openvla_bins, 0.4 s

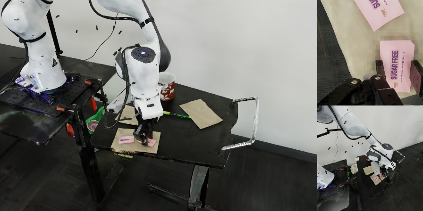R -41 122 947, 0 78 62, 46 -56 70, 33. Camera 705, 0 -78 -63

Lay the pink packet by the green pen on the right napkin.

128 128 128 128 128 128 0
